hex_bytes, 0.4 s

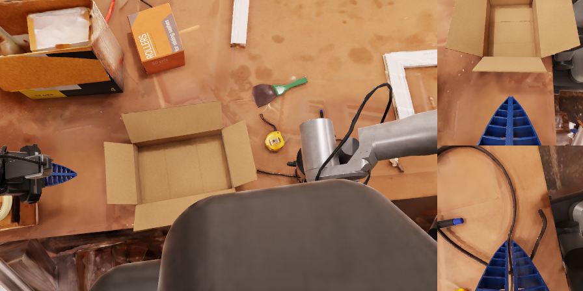R 262 877 120, 25 97 -4, -13 -1 -99, 5. L -351 735 106, 59 80 9, 16 0 -99, 0. Camera 906, 0 97 24, 100 0 0

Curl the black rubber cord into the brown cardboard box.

8C97FC4F7800800800FFF800800800800800800FFF
